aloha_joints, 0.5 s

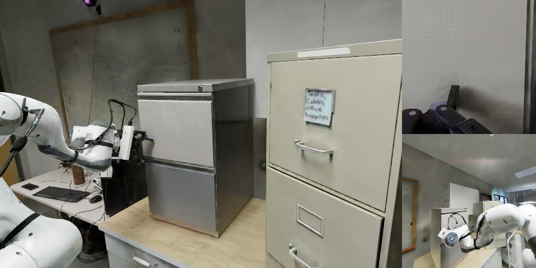R joints -79 -35 100 -115 -58 160 8, 666 287 391, 88 -28 -38, -40 -1 -92, 87. Camera -174 -560 735, 81 54 -23, 55 -83 -5
[-1.384, -0.605, 1.752, -2.005, -1.011, 2.787, 0.133, 1.00]

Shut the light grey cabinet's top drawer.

[-1.411, -0.610, 1.774, -1.985, -1.002, 2.779, 0.129, 1.00]
